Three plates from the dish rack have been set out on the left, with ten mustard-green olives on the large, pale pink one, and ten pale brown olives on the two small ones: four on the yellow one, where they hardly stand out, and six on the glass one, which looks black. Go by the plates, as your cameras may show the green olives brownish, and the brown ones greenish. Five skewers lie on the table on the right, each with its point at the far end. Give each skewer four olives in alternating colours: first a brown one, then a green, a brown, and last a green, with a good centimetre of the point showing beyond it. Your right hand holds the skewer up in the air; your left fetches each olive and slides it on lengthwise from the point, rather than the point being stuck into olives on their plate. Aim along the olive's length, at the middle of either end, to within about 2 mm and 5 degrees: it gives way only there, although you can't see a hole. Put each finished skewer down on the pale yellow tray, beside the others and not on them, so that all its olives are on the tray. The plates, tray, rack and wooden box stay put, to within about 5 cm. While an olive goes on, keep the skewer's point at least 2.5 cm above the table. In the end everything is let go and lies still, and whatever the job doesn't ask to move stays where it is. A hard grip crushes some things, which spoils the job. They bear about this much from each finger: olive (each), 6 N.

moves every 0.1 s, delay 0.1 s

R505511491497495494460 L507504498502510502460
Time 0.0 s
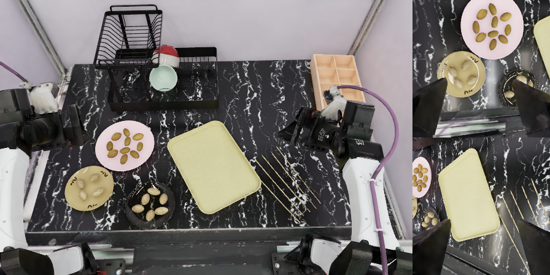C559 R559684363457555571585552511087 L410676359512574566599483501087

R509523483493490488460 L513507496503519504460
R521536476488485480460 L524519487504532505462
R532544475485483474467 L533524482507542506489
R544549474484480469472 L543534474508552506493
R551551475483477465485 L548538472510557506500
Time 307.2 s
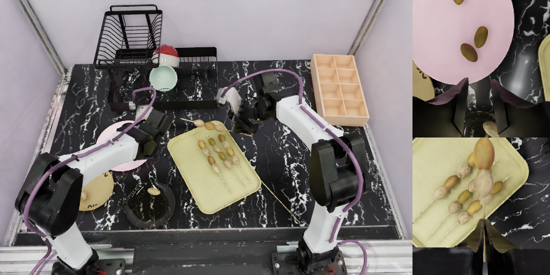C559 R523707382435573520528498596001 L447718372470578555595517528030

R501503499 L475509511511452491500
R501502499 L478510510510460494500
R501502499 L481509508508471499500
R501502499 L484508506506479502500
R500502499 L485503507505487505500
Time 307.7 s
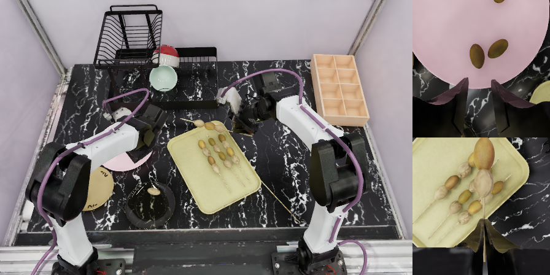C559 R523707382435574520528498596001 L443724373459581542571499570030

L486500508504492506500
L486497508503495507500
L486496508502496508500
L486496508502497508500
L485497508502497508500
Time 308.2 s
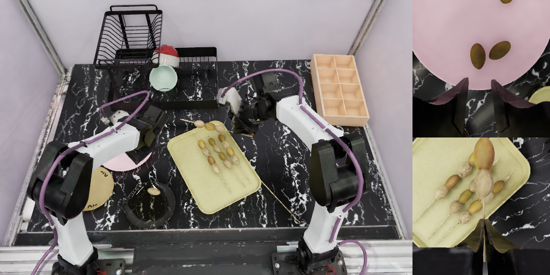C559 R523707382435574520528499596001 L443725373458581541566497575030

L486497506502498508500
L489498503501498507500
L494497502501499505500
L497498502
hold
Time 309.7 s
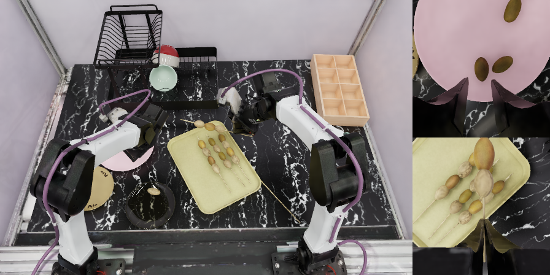C559 R523707382435574520528499596001 L439724375450577541564500577030

L502508501500496499500
L502510502500496499500
L502510503500497499500
L502510503
L502510503
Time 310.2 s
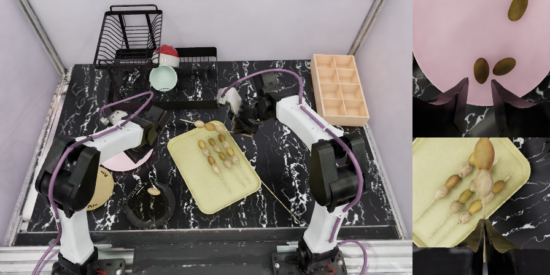C559 R523707382435574520528499596001 L439727375449577538560501580030

L502511502
L502512502
L501512502
L500513499
L499511498
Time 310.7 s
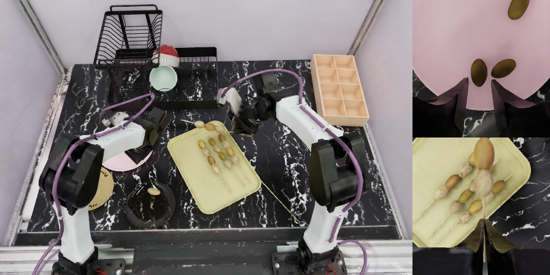C559 R523707382435574519528499596001 L439730376449577538560500580030

L500510497
L500507498
L500507497
L499507497
L499507497
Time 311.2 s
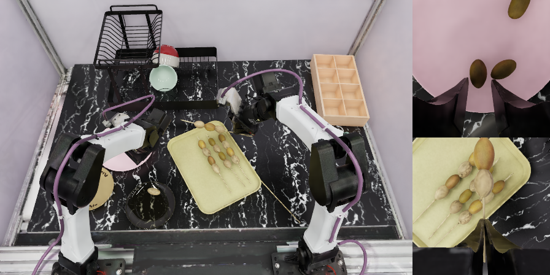C559 R523707382435574519528499596001 L439731376449577539560500580030

L499505497499500500495
L500503499499500500495
L501501500500500500495
L500501499500500500495
L500501499500500500495
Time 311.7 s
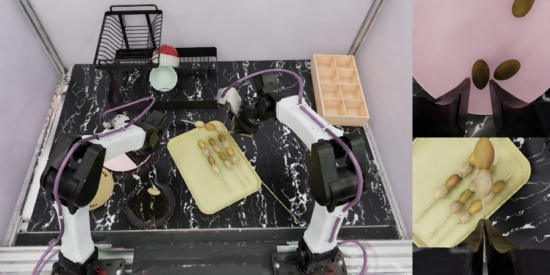C559 R523707382435574519528499596001 L439732376449577538560500580024

L500501499499500500495
hold
hold
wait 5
L499500498499500500495
L499499496498500500495
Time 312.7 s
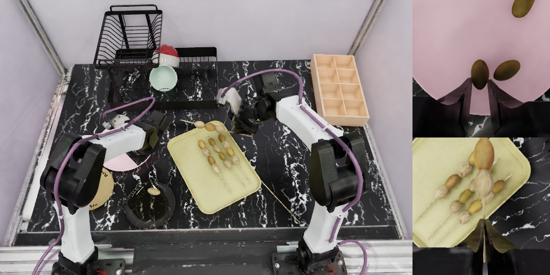C559 R523707382436574520528499596001 L439733376449577538560500580020

L498494496497500501495
L499489495497501501508
L500481498496505502500
L502472503497508502500
L507465512497518504500
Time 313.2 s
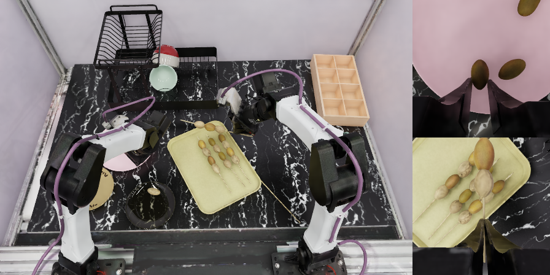C559 R523707382436574520528499596001 L438732374448577536560504580020

L510461518497527506500
L515461523496539511500
L519460527495548514500
L526460533498556516500
L529459538500560518500
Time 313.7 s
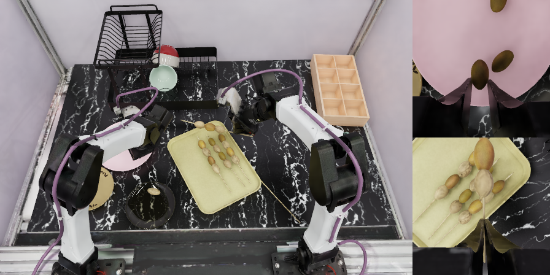C559 R523707382436574520528499596001 L440727377452577543582521553020

L531458539504562519500
L530461536506563521500
L531463533510564522500
L534462534514565522500
L537458534519565520500
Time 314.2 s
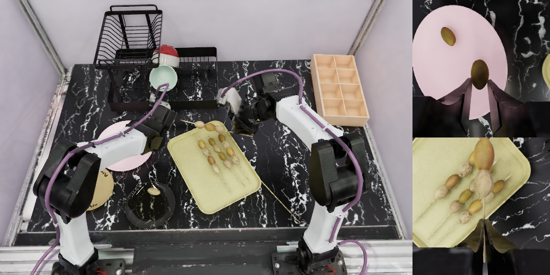C559 R523707382436574520528499596001 L448722385475572565589543487020

L541453534523566518500
L543451532528567515500
L544449530531568513500
L543448527534567509500
L540447525537566506500
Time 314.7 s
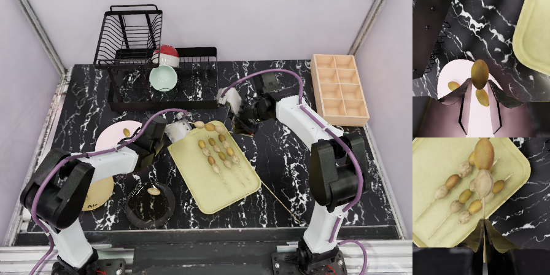C559 R523707382436574520528499596001 L458721389516563576548562438020

L536447522538563502500
L534447519538561500500
L531450517536554498500
L529459513532548497500
L530467507527539497500
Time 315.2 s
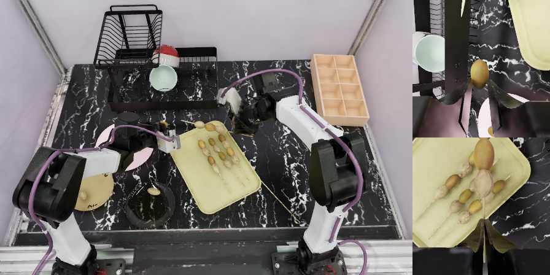C559 R523707382436574520528499596001 L463716396560546565506579439020

L530466506524533495500
L527461506522525495500
L522461507519519495500
L515464506516513495500
L511468507514509496500
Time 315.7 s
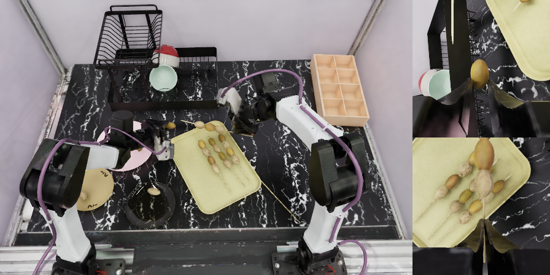C559 R523707382436574520528499596001 L470716395578538550491585449020

L508470507513507496500
L506471508512506496500
L506471508512505496500
L505471508512505496500
L505474507511504497500
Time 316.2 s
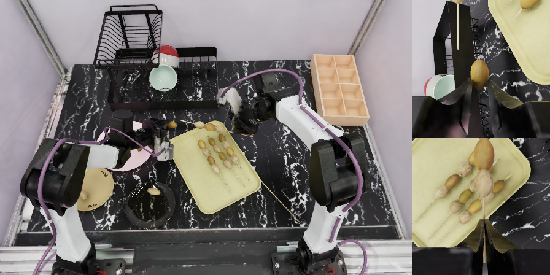C559 R523707382436574520528499596001 L471714395580535548491587452020

L504480505508503498500
L502487503505501499500
L501493501
L500496500
L499498500
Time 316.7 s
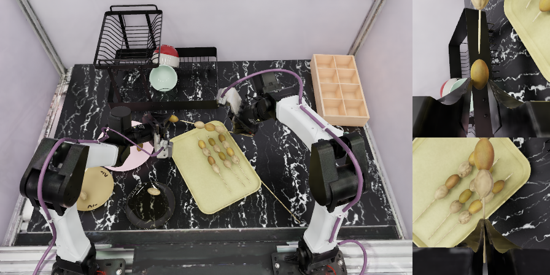C559 R523707382436574520528499596001 L472709397583529548491591460020

L499498499
hold
hold
hold
hold
L499502499
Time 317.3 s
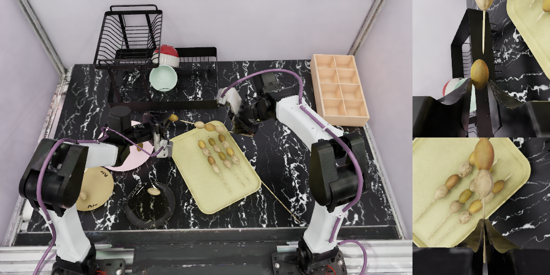C559 R523707382436574520528499596001 L472707397583528548492592461020

L499504499
L499504499
L499504499
L501505499
L503506499498500501500
L504506499
L505507499498501500500
L504506499
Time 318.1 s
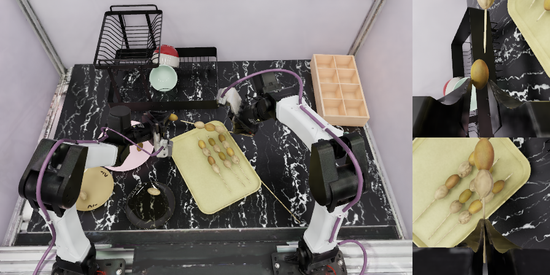C559 R523707382436574520528499596001 L472707397582528549492592461020

L504506499
L504506499
L504506499
L504506499
L504506499
L502506500
L501506501
L500505501
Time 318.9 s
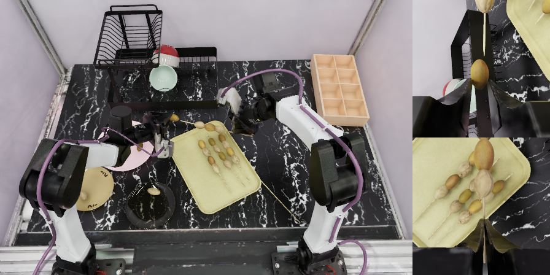C559 R523707382436574520528499596001 L473708397583529548491591460020

L500502501
hold
L500498501
L500498501
L500498501
L500498501
L500498501
L500498501
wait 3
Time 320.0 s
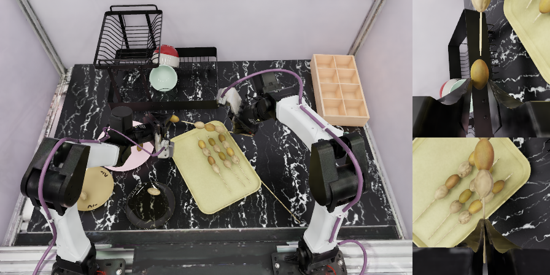C559 R523707382436574520528499596001 L473709397583529548491591459020

hold
L505500497500502500500
L509499495
L511499495
L513498495501503500500
L511497497501501499500
L509496500501499499500
L509499499
L512501497500498499500
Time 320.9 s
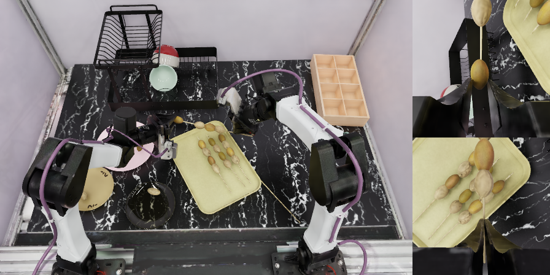C559 R523707382436574520528499596001 L477709395584529546491591459020

L509502497
L504502499
hold
L500502499
L500502498
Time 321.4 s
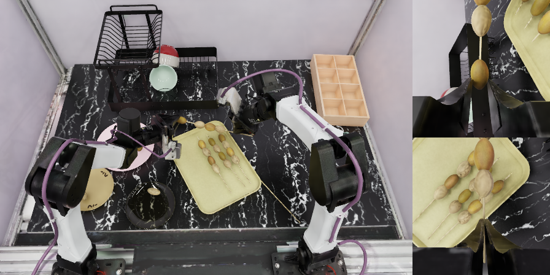C559 R523707382436574520528498596002 L479709395584528546492591459020

L500502498
L500502498
L500502498
L500502497
L500502497
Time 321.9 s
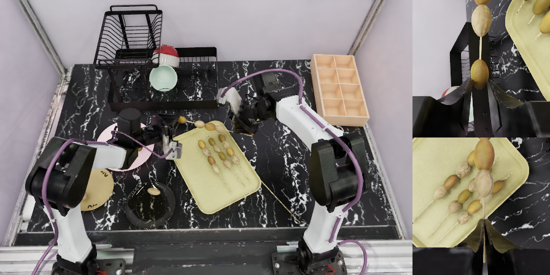C559 R523707382436574520528498596001 L479708395583528548493591460020

L500502498
L500502498
L500502498
L500502498
L500501499
hold
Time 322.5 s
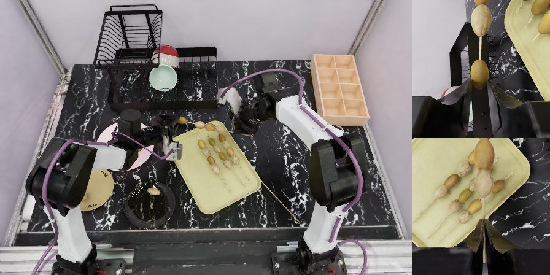C559 R523707382436574520528499596002 L479709395583528548493591460020

hold
R500500500
R500500500500500499500
L502500500500499500500
R499499501 L504500500
L513499497
L521499494
L525498492500501499500
R498500502 L528497489500503499500
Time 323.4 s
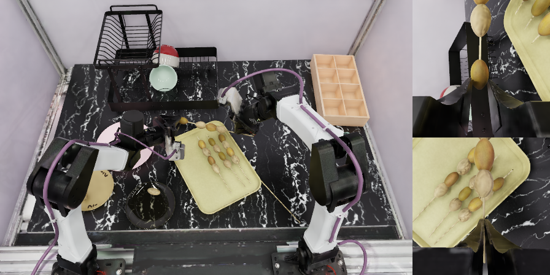C559 R524707382437575520529499596001 L481709395581529550493591459020

R496500502 L526496489501505498500
R495499503 L524495489501506498500
R494499503 L523494489501508497500
R494499502 L523494489501509497500
R494498502 L523493488501509497500
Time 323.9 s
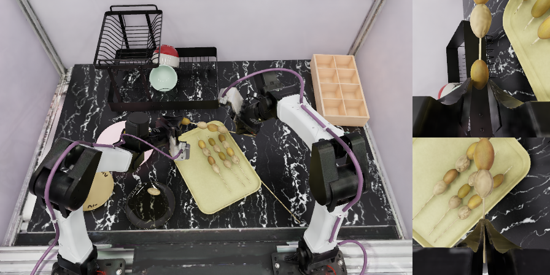C559 R525708382438576520530500595002 L482710395579531553493591458020

R494498502 L523493489501509497500
R494498502 L522493489501509497500
R495498502 L518493491501508497500
R499498503 L508494497502505497500
R501498503 L501494502502502498500
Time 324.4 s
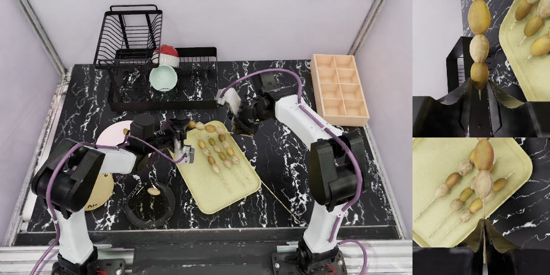C559 R523708381437575519528500596001 L488710392582530548491590458020

R502498503 L500494503
R502498503 L499495503
R502499503 L499495503
R502499502 L499495503
R503499502 L499496502
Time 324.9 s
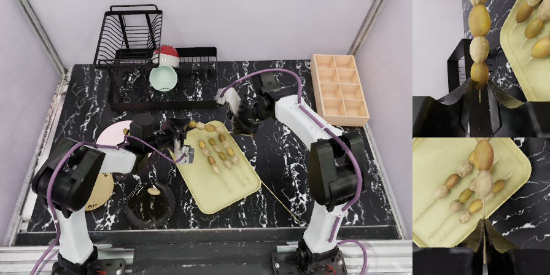C559 R523708382437575519528499596001 L488710392583529547492591459020

R503499501 L499497502
R503500500 L500498501
R502500500 L500498501
L500498501
L500498501
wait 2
L499498499500500500516
R501500499 L498498497500499500516
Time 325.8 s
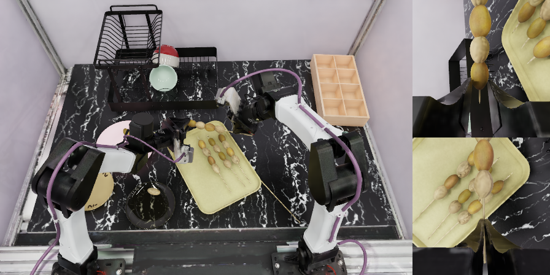C559 R523707382436574520528498596001 L488709392584528547492591460022

R502500499 L494502490497498502513
R503502496497501499500 L481511488493493505500
R502501499498504499500 L467521475484491509500
R501501503499508500500 L458531459476490513500
R498503500500515500500 L448542443465490518500
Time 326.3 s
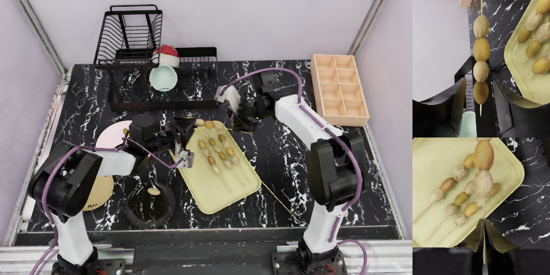C559 R522706384436573522529497596002 L492704384589525538491592461036

R496507496501521501500 L440549432457490521500
R494515479500528500500 L433554425451489524500
R490516467500532501500 L427558419446489527500
R487515463502537501500 L424559422446489528500
R487515464503540502500 L425557423447489529500
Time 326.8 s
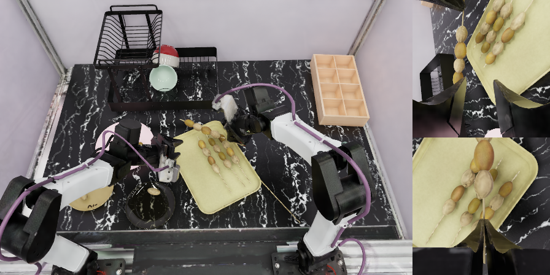C559 R517712375440573533549500587002 L480705364585547525480572433036

R488517466504541502500 L434551434453491527500
R489519467504541503500 L442543444460492524500
R490519470505537503500 L452539456467494521500
R489519472506534503500 L459538464473495518500
R494517482507528502500 L467534471478496516500
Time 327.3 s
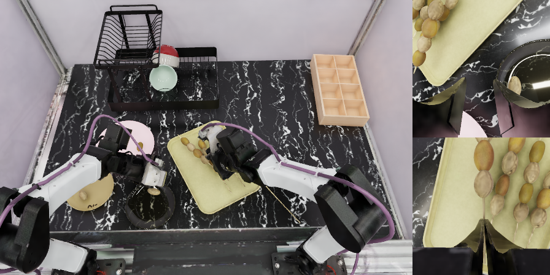C559 R506721355453573549574503567002 L467715349575566505475536410036

R498517489507524501500 L471529476483496514500
R507519500506520499500 L474522480487496513500
R514524505505517497500 L475519484490496512500
R519526506504514495500 L475518485490496512500
R520524505503511494500 L475517485491496512500
